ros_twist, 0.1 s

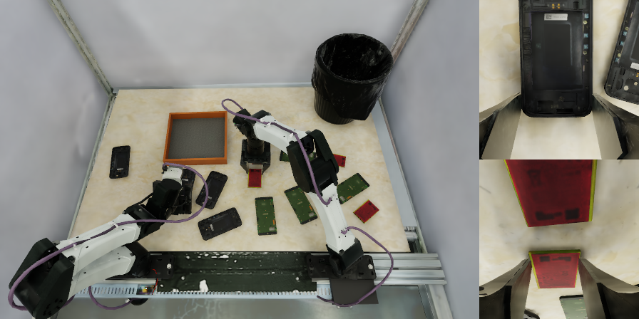R 341 -55 13, 3 -1 -100, -7 -100 1, 49. L 219 208 36, 72 -8 -69, -12 -99 -1, 70. Camera -154 -39 966, 49 4 -87, 1 -100 -4

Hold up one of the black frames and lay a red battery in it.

right_twist: {linear: {x: -0.020, y: -0.045, z: 0.061}, angular: {x: -0.01, y: -0.05, z: 0.02}}
right_gripper: {position: 0.036}
left_twist: {linear: {x: 0.002, y: -0.262, z: 0.064}, angular: {x: -0.03, y: -0.05, z: 0.04}}
left_gripper: {position: 0.058}
